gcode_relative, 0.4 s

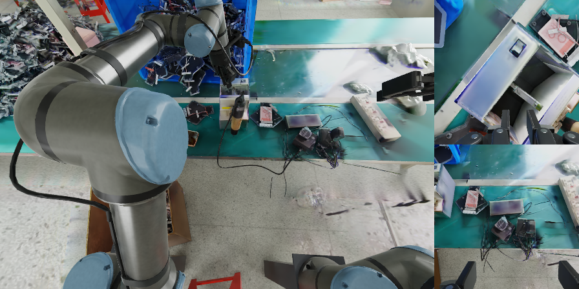R 374 -365 427, 47 0 -88, 1 -100 1, 88. L 681 4 181, -1 -20 -98, -77 -63 14, 22. Camera 71 -4 738, 49 6 -87, 5 -100 -4

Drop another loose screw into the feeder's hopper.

T2 G91 G1 X0.3 Y3.9 Z2.9 A0.0 B0.0 C0.0 S22.4
